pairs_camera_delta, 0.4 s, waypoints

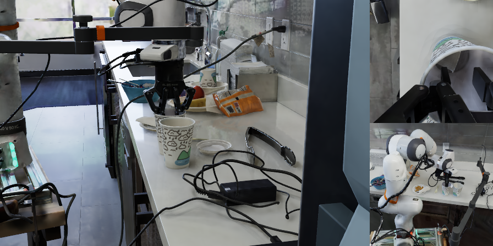R -40 -4 1287, 1 96 26, 97 -7 24, 34. Camera 424, -1 -96 -26

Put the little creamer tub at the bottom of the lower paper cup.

position x=+0 y=-15 z=-3 rotation rx=-0.1 ry=+0.0 rz=+0.0 grip=+1
